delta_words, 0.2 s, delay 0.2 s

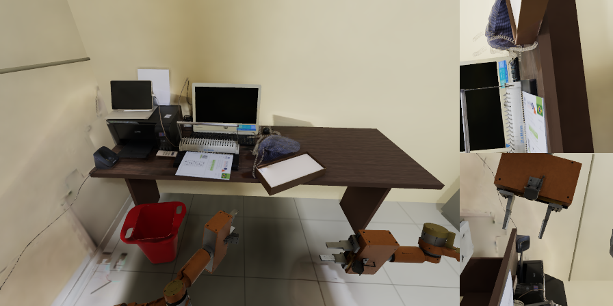R 283 552 305, -100 0 3, 0 -100 0, 57. L 15 579 427, 48 26 84, -13 97 -22, 65. Base. Camera 684, 0 57 82, 100 -1 0

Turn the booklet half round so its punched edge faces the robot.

R right 0 tipaway 0 close 2 L right 0 tipaway 0 close 1 B520504510
